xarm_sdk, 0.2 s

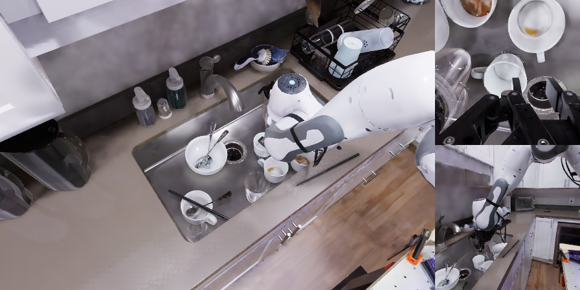R 636 -23 -6, 11 -11 -99, -12 98 -13, 34. Camera 288 442 841, 44 -30 -85, -56 -83 0
arm.set_servo_cartesian([635.9, -22.7, -5.8, -172.7, 5.3, -172.2])
arm.set_gripper_position(329)

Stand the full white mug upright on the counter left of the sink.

arm.set_servo_cartesian([690.0, -25.2, -81.8, -172.9, 4.8, -173.5])
arm.set_gripper_position(328)
